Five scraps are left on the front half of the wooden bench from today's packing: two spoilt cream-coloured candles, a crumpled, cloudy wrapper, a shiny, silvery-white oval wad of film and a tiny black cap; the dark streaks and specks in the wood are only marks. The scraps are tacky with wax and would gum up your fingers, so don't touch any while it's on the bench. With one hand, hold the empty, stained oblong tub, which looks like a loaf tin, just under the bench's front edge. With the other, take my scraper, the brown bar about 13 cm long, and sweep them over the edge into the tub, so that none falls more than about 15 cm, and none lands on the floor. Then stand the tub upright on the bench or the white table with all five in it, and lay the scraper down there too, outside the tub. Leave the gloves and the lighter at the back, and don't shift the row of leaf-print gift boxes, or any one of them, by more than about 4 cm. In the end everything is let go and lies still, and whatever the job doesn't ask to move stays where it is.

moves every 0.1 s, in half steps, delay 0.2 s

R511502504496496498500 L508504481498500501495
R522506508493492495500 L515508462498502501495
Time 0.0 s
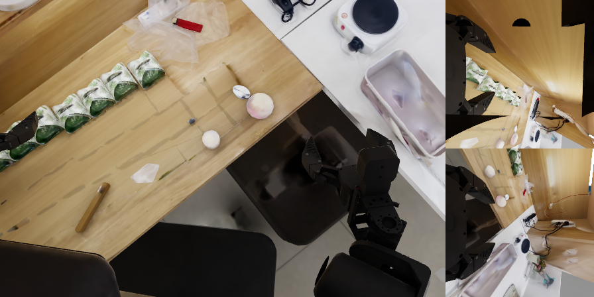C578 R544684299488559580599502513108e524670177 L377685319532558575592500461108e361669191

R540506514491488492487 L523514434496502501487
R548510517488486492487 L528520415494502502489
R563512523484484490477 L535522404493504504482e513426390
R570516525481480487483 L537526397493504504487e510402386
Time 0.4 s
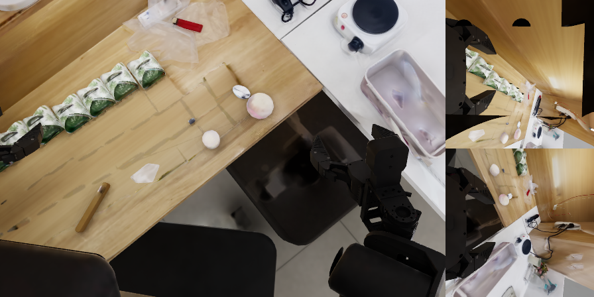C578 R550685301484564575598499521100e535667180 L381686308532560574591501460097e363663181

R577514527480478485477e617436538 L536528393491504505482
R576516526479476487484e608428540 L539530390488504502487
R577516524479478487478 L540526392491504502482e515358415
R574518524480480485484 L539528390491504502487e504342429
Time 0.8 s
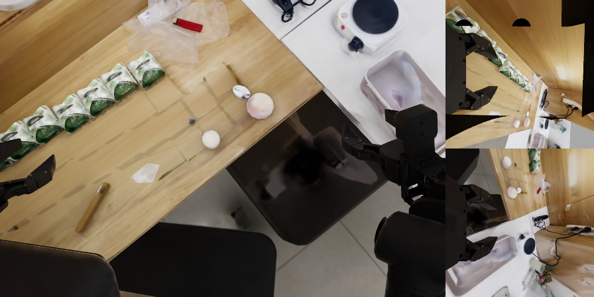C578 R564689306479575562593496537074e555657188 L388691289533564570590501457078e368643161

R565516522483482488482 L542532385488504502481
R556514518484484490488 L539530387488504502487
R541510513489488493488 L538526396489502499483e494370489
R532506510492492494493 L534526402490502500488e473382504
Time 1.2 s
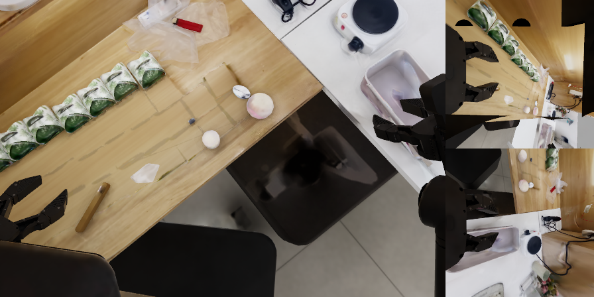C578 R577692310478584549587493550053e568645196 L396695268533567567589502454058e371616149

R515506506495496497500 L531524418490504500488
R505500503 L522518435492502499493
L512508467e476468512
L503506487e475484510
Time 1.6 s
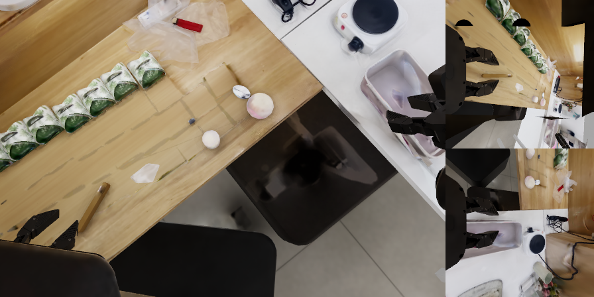C578 R581693311479586546585493553047e572640200 L402698253534570563588500452043e369599149

L505500496
hold
hold
hold
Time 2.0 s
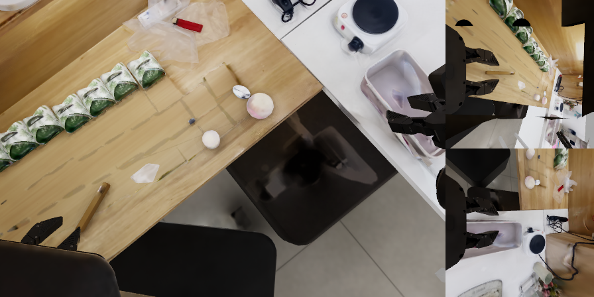C578 R581693311479586545584493553047e571641200 L402699251534571562588500452043e366597150

hold
R499526498 L499524498
R499552498 L499546498
R499564496 L497552500e449546516
R501558494 L497548500e437538524
R500546497 L503538497
R500536497 L503530500
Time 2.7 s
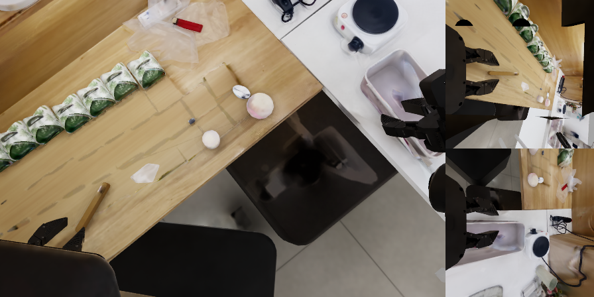C578 R581702311478586546584493553047e570643200 L401708251533571562588500453043e361603152

R500520500 L501516502e475514513
R502506499 L498508501e475504513
hold
hold
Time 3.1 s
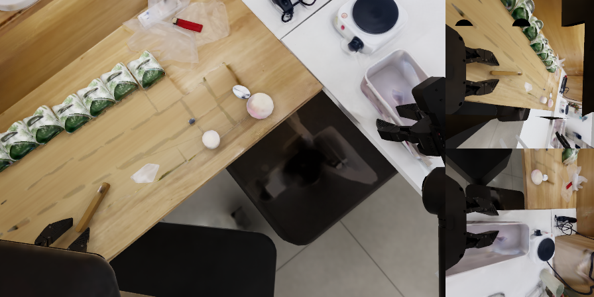C578 R580707311478586545584493553047e569645200 L402712251534571562588500452043e356607154

hold
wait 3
R500500500500500500483 L503500503501500502485
R500500500500500500483 L502500506500500500485
R500500500500500500460 L504498505500500500461e484502508
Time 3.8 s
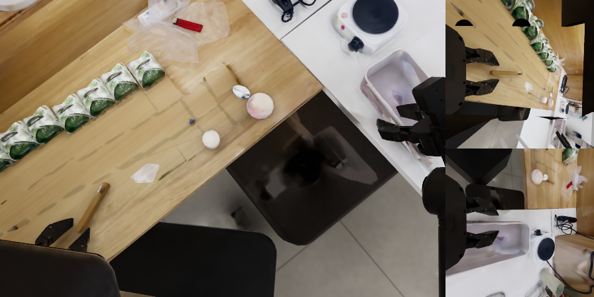C578 R581707311479586545584493553043e569645199 L402712251533571562588500453039e354607155

R500500500500500500465 L501498504500500500468e484500508
R500500500500500500477 L503500500500502500480
R498502501500500500495 L502500499500500500487
L500500500500500500487
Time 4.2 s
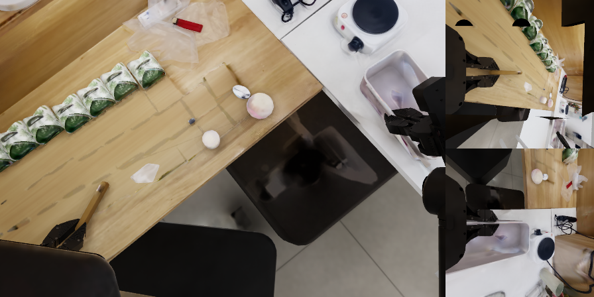C578 R581707311479586545584493553003e569645199 L402712252533571562588500453014e353607155

L500500500500500500487
hold
R500484500 L500482500
R500464500 L500464500
R501446502 L500452500
R504436505 L500450500e485444513
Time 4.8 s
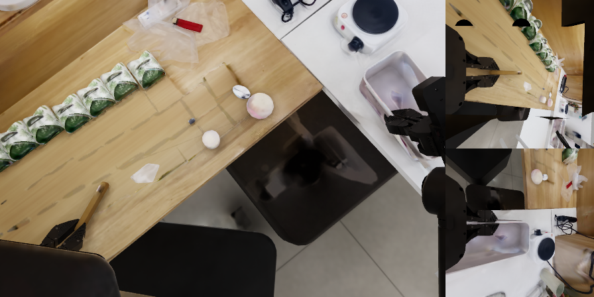C578 R580705310478587545585494553003e569644200 L402709252534571562588500452014e353604156

R502458506 L500468500e483464514
R502480506 L502490499
R501492502
R501492502
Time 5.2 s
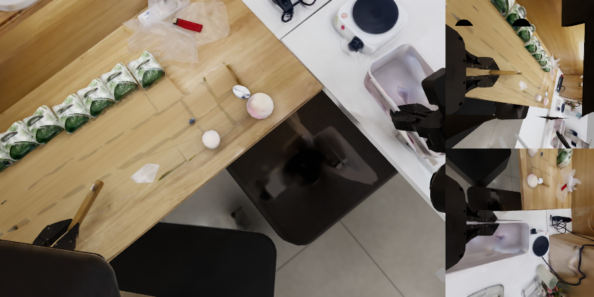C578 R581698311479587545585493553003e571642200 L402703251534571562588500453014e351597157

R501492504
R500494503
R501496502
hold
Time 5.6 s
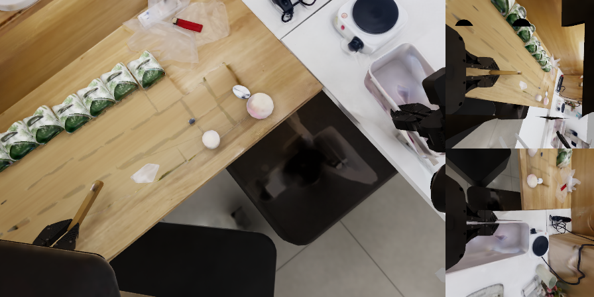C578 R581697311479587545585493553003e571642200 L402703251534571562588500453014e351597157

hold
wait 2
R483500488500490500498 L502500506500502500490
R466500474498478501498 L506500511500506500490
R442502455498462501498 L511498517500508500490
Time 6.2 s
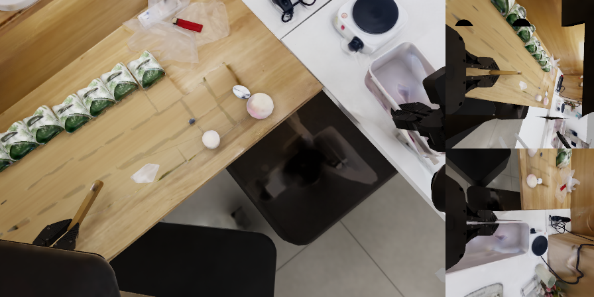C578 R579697310477586545583493555003e571641198 L402703252534571562588500452014e350598157

R429504442500452500498 L512498521499510498490
R426508442497446500498 L514496527500512497490
R431508445497446500498 L515496531502514499490
R439508452499446498498 L519496536500516500490e462544529
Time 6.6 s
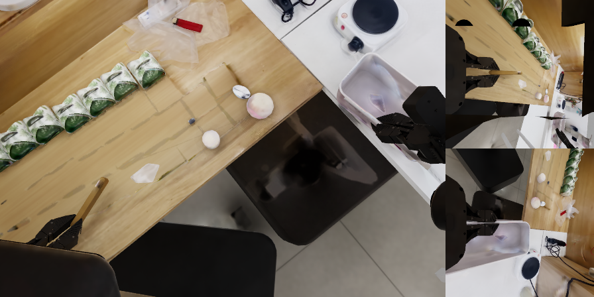C578 R565697301463586535560494580003e571639193 L404703255538571559584499447014e347603160

R445510455497446500498 L520496540499518498490e457550536
R447510458497444500498 L524494545500520497490
R447508461497444500498 L523496546502520499490
R445506462497444500498 L524494548502520499490
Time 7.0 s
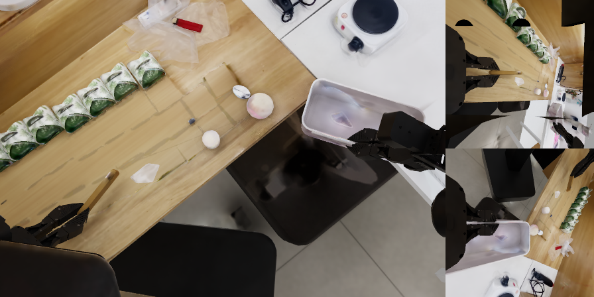C578 R551698290452587514518495598003e574634194 L409703263547572551576496435014e338614168

R445506462497444500498 L524494548502520499490
R445506462497444500498 L521494547502518499490
R444506463498444501498e518464550 L517498543502518499490
R436514457500444500498e511480548 L515498537502516499490e468534568
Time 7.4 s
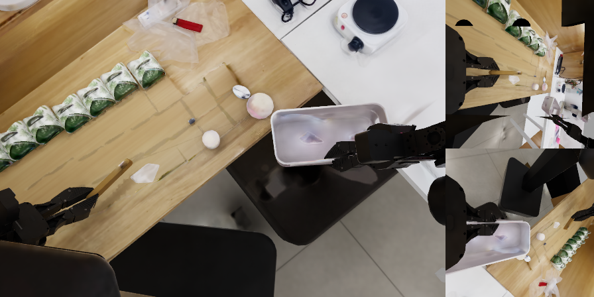C578 R541699283451587494482496598003e576631200 L414702270554571545568494427014e332624177

R432520449499444498498 L514498533500514500490e469526567
R413538442497454500498 L510500528500512500490
R400550442500466503498 L509500526500510500490
R401564434500480503498e493516495 L507502518500506500490
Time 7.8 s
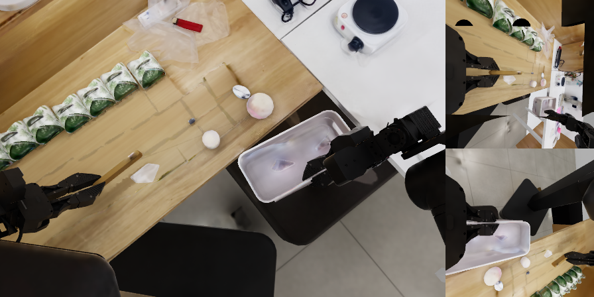C578 R528703273457587476447497585003e577630206 L417702277559570539560494420014e327630189

R404570434500492503498e494512487 L507500515500506500490
R412576425 L505502506
R406576424 L501500502
R408572426497496503498
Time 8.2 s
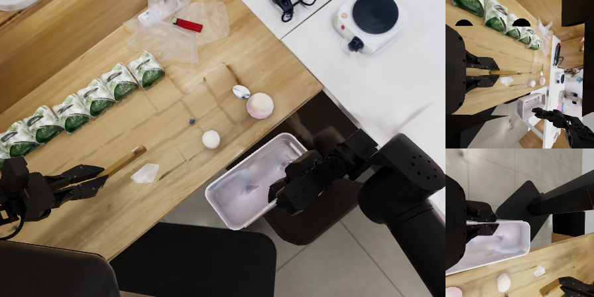C578 R510717261460588474440496580003e574637205 L418702280561570537557494418014e325632195

R410568432497496503498 Le494490508
R420550447 Le492490509
R429536458
R425518479
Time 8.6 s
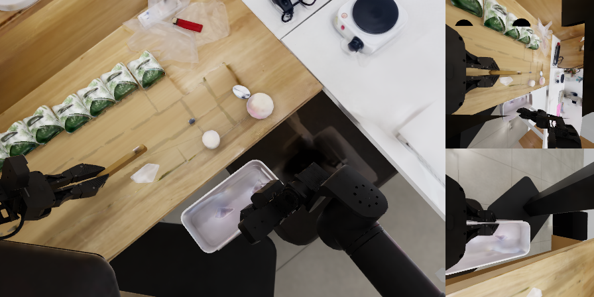C578 R494731249460587472439497579003e568646201 L418702279561571536556494418014e324632196

R414506490
R418498501
R430496503
R460496502
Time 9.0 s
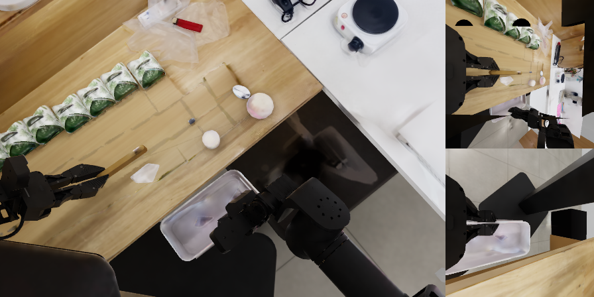C578 R480734247460587472439498579003e562654200 L418702279561571536556493418014e324632196

R482496500
R494498499
R496498498
R494498499
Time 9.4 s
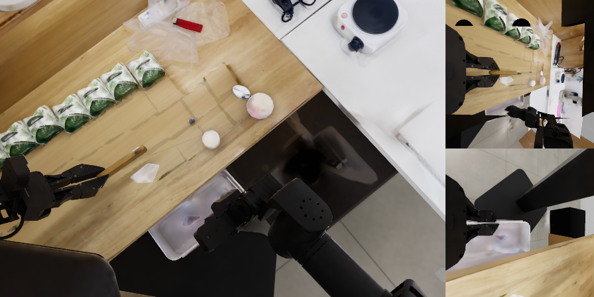C578 R476733247459587472439497579003e559657200 L418702279561571536556494418014e324631196

R494500499
R496500498
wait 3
L500524500
L500546500
L500550497
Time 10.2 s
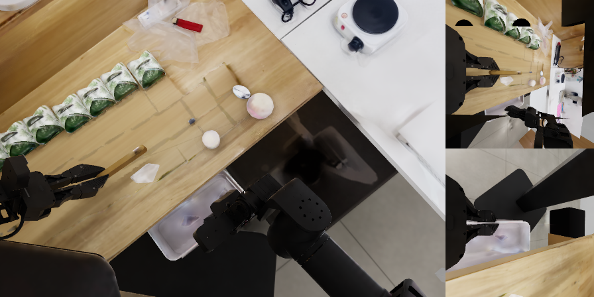C578 R475733247459587472439497579003e558657200 L418703280561570537556494418014e324632197

L502540496
L513522484
L521510472
L537500451
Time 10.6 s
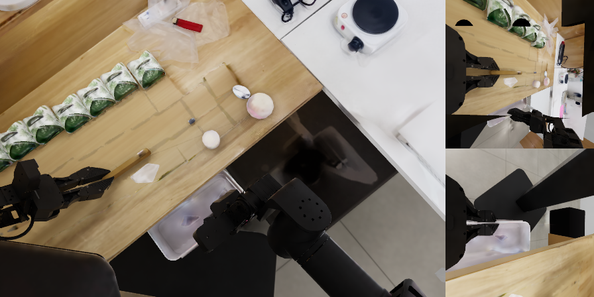C578 R475733247459587472439497579003e558657200 L418711278560571536557494418014e324633198

L546500433
L554498421
L555498419
L555498419
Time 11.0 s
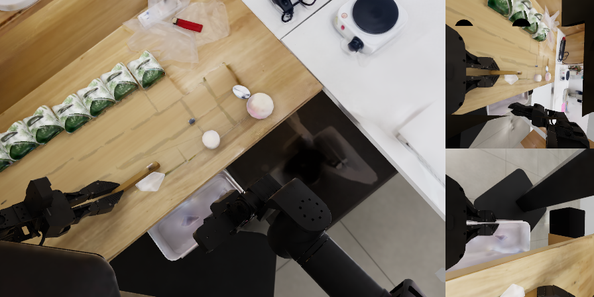C578 R475733247459587472439497579003e558657200 L426712268560571537557495418014e324633196

L556498420
L548498429
L543498439
L521478475
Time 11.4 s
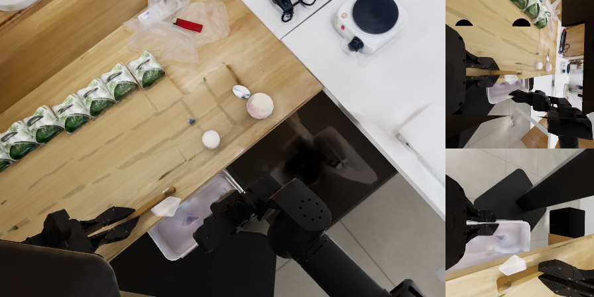C578 R475733247459587472439497579003e558657200 L436712253560571537557494418014e325632193

L504458505
R510500510 L495460535
R522500518 L495474548
R540500532 L498480579
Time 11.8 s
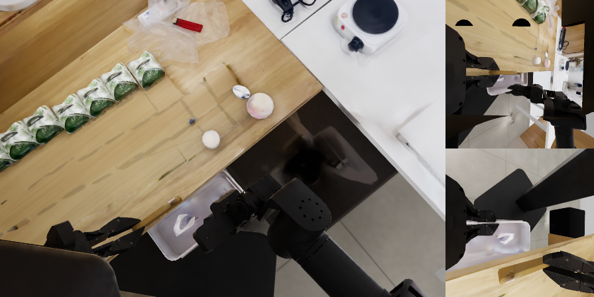C578 R475733247459587471438497579003e559657201 L438707251561571535556492418014e326634193

R550500542 L500480601
R558500548 L502476622
R563502552 L502476631
R564502553 L510478634507502499490e530578605
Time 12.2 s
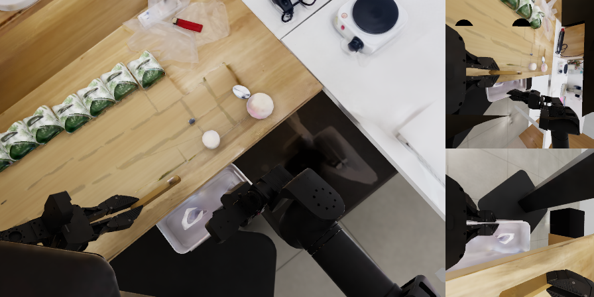C578 R483733253459586471438497578003e561655204 L438704267561572534556491418014e330644200

R564500553 L518482632504504499490e531566622
R563498554 L531490625503508500490
R563498554 L544492622504512499490
R559498550 L551496609504514499490
